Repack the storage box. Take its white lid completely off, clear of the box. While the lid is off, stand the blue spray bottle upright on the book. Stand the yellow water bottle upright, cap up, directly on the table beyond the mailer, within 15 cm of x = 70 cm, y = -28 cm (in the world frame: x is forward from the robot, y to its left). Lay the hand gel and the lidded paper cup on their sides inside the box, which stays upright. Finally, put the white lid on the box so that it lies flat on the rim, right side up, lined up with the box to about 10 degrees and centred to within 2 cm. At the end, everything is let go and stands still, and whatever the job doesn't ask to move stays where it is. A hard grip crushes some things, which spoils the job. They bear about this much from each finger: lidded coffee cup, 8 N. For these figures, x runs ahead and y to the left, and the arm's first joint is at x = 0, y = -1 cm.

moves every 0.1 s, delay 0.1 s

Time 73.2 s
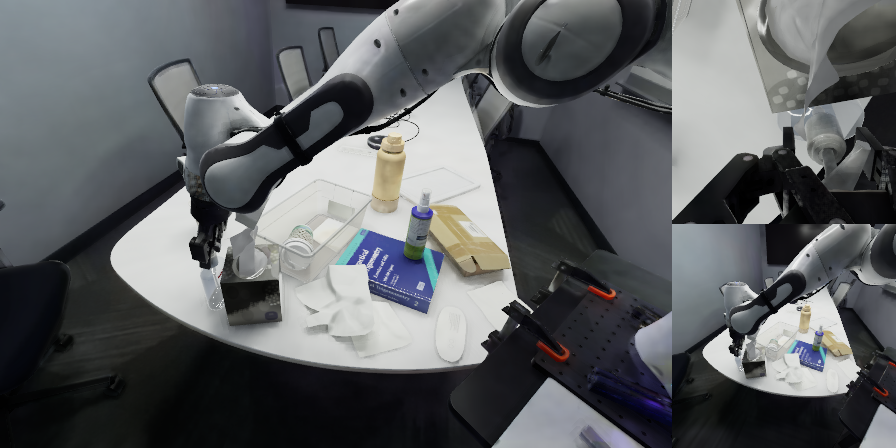C536 R438620380480598502492500400039e557512348

R499500499499500501462
R499500499499500501472
R499500499499500501476
R499500499499500501476
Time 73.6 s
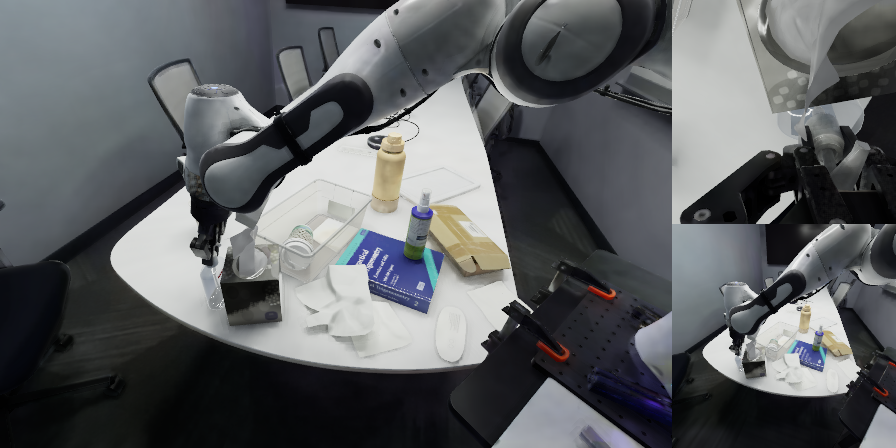C536 R438620380480598502491500400025e557512348

R499500499499500501476
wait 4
R499500498
R500500499
hold
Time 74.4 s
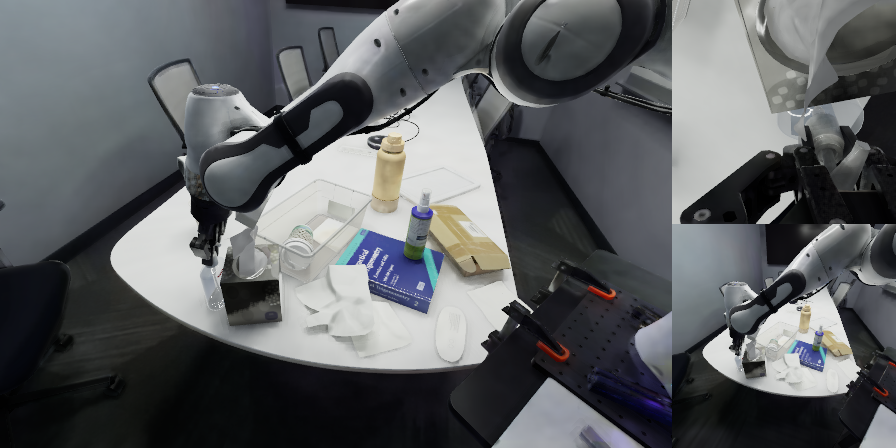C536 R438620379480598501491499400025e557512348

hold
R496497501
R491494503
R489471504
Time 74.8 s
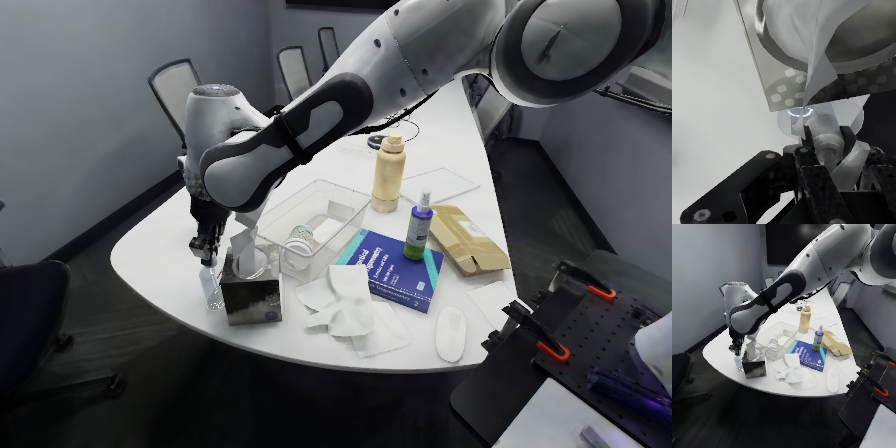C536 R437620379479598501491499400025e557512348

R489449505
R493428503
R499413502500499497490
R505421500500499496490
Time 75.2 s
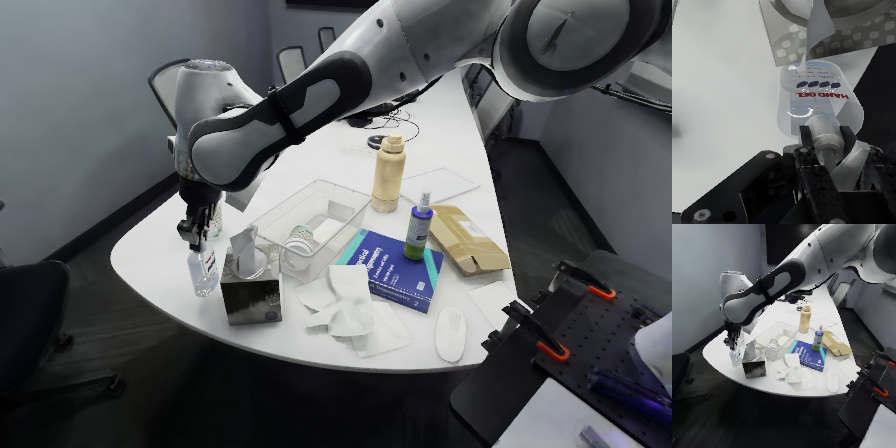C536 R432605381476597501491499400025e558508348

R509436499500499496490
R513463499500500495490
R514485498500500495490
R514496498500500495490
